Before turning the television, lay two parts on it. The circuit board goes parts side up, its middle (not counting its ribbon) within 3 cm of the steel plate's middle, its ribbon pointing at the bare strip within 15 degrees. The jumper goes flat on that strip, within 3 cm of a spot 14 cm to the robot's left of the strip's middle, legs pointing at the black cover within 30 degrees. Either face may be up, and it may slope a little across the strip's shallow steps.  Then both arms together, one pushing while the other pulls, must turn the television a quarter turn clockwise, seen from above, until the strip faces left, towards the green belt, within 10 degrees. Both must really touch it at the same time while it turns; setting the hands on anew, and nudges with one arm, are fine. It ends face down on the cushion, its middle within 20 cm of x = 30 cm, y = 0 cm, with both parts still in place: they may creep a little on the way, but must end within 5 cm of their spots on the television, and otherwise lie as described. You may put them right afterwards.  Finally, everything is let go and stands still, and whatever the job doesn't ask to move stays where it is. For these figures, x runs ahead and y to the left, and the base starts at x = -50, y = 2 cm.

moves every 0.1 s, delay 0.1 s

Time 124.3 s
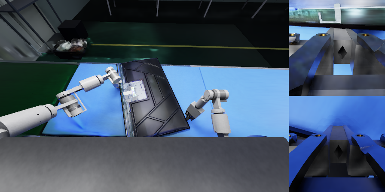C559 R592705316502600493552493415000e604637253 L432706404491595530520532407000e394613318 E500560

R491501490 L507499508501504500500
R492500490498501500500 L507499508501503499500
R492500490e505501497 L507499507501503499500
R492500491499501500500e506501498 L507499507501503499500
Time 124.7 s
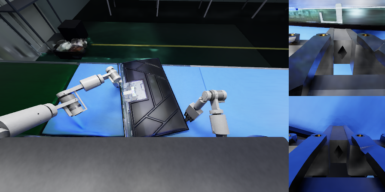C559 R590706313503599490550490414000e602637251 L432706406492595532517533407000e395612318 E500560

R493500492 L507499508501503500500
R493500491499500500500 L507499508501503500500
R492500491499501499500 L507499507501503499500
R492500491 L507499507502503499500
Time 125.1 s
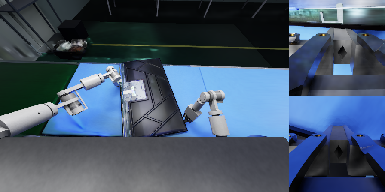C559 R587705311504599490549489413000e603637251 L432706409492594533514533407000e396611319 E500560

R491500491499501500500e503501499 L507499507502503499500
R491500491e505501500 L507499507501504499500
R492500492 L507499507501504500500
R492500492499501500500 L507499508501503500500
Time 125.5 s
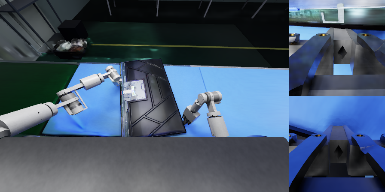C559 R585705307505599489548488413000e603637250 L433706411494594534510535407000e396610320 E500560

R491500492 L507499508501503499500
R491500492 L508499507501503499500
R491500492499501500500e504501500 L508499507501503499500
R491500492e505501501 L508499507501503499500
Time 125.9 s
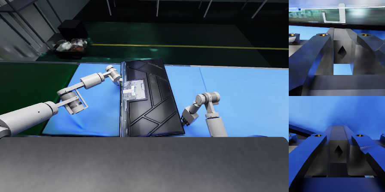C559 R582705305506599488546486412000e602637248 L433706414495593535507536407000e397609321 E500560

R492500492499500499500 L508499507501503500500
R492500493 L508499507501503500500
R491500493 L508499507501503499500
R491500493500501500500 L508499507502503499500
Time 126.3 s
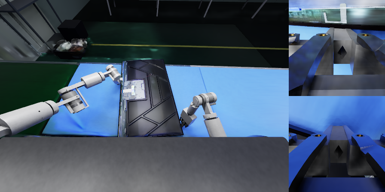C559 R579705302507599486545485412000e602637248 L434706416495593536504537407000e398608322 E500560

R491500492e504501499 L508499507502503499500
R491500492e507501500 L508500506501504499500
R492500493500500500500 L508499507501503499500
R494500495 L507499505
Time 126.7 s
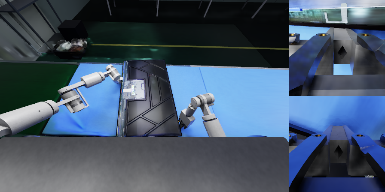C559 R577705300508599486544484411000e602637248 L435706418497592538501538408000e398608322 E500560

R486501492 L508499504501502499500
R482501491500500500500 L508499505501503500500
R489500495e503501503 L507499505
R480502492 L508499504501502499500
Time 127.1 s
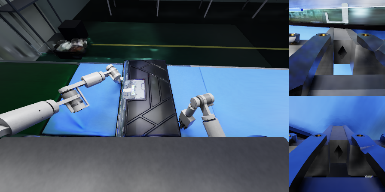C559 R576705298509599486542483411000e602637248 L436706419498592539500539408000e399607322 E500560

R490501495501500500500 L507499504502502499500
R494500496 L507500504502503499500
R495500496e505501501 L507500504
R486501496 L507499503
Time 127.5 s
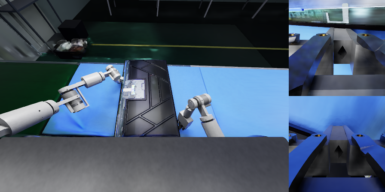C559 R573705297510599486541483410000e602637248 L436706421499591541498541409000e398608322 E500560

R492500496 L506499503
R480502496501498502500 L506499503501502500500
R490501498e505501505 L507500503
R494500498e509502506 L507500503501502499500
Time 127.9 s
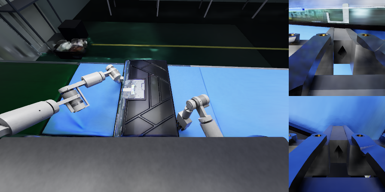C559 R572705296510599486541483410000e602637248 L436706422499591541497541409000e399607323 E500560

R485501500e507502509 L507499503
R492500500501500501500 L506500502
R493500499 L507500502501502499500
R495501497 L508500503
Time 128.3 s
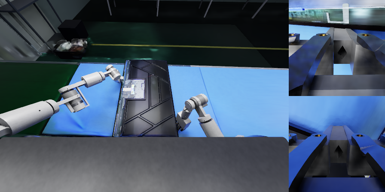C559 R570705295511598486540483410000e604638250 L436706422499591542496542409000e399607323 E500560

R495500497 L507499503501502500500
R494500497e504501503 L507499503
R496500497e505501503 L508500503501502499500
R498500498 L507500502
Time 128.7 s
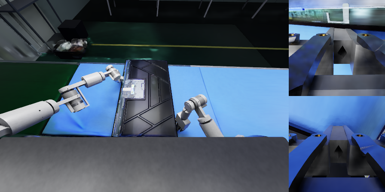C559 R569705295510599487540484410000e604638250 L436706423499590543495543410000e399607323 E500560

R498500499 L506499502
R498500499 L506499501
R498500499 L506500501
R498500499 L506500501
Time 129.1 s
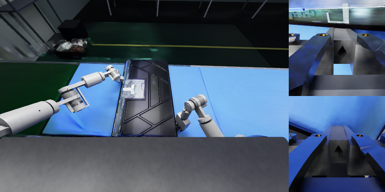C559 R569705294510599487540484410000e605638250 L436706424500590543495543410000e398607322 E500560

R498500499 L507499501
R498500499 L506499501
R498500499 L506499501
R499500498 L506500501
R499501499 L506500501
R498501499 L506499501
R498500499 L507499501
R501500499 L503499501
R504500499 L499499501
R510499499 L492499502
R516499498 L485499502
R523494501500501499514 L477498501
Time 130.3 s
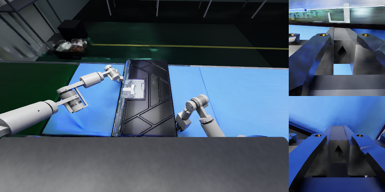C559 R570705295508599487541485410000e606638250 L436705424502590544494544410000e395608322 E500560

R527488504500501499509 L472497501
R524469515500501500540 L477478496
R520452524500500500535 L484458490
R514454525501500500540 L495448485500501498514
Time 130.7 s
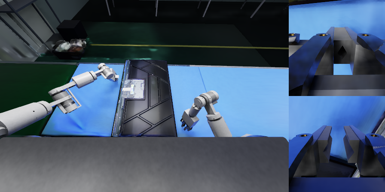C559 R580695298509599487541484410026e611638254 L426698422502590543493543410000e384609321 E500560

R512462521500500500531 L503446482499501495509
R508474514500500500528 L511455480495505486540
R505484509501501500517 L515464480493509477535
R502493504500500500508 L513472482494507478540
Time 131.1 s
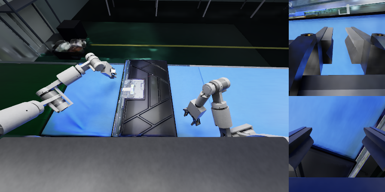C559 R584681306509599488540485410069e611637268 L430677415519590539494541409026e371608320 E500560

R501498502 L512477485495505482531
R500500500 L509485489496504488528
L505491494497502492517
L503496497499501496508
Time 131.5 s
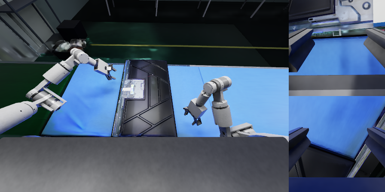C559 R584680307509599488541485410073e611637269 L434669409542586530496535407069e362607317 E500560

Re505500503
Re505500502
hold
hold
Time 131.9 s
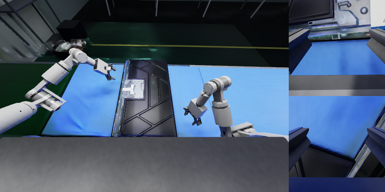C559 R585680307509599487541485410073e612637269 L435668408544585530496535406073e361607317 E500560

hold
hold
hold
hold
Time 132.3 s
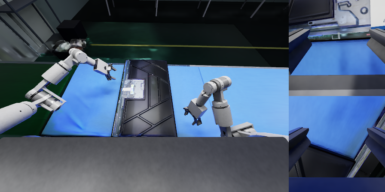C559 R584680307509599487541485410073e612637269 L435668408544585530496535406073e361607317 E500560

hold
hold
hold
hold
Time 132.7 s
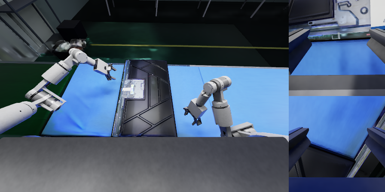C559 R584680307509599487541485410073e612637269 L435668408544585530496535406073e361607317 E500560

hold
hold
hold
hold
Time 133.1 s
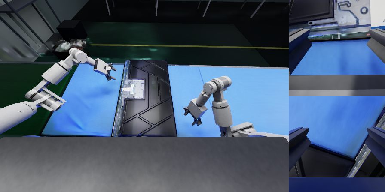C559 R584680307509599487541485410073e612637269 L435668408544585530496535406073e361607317 E500560

done
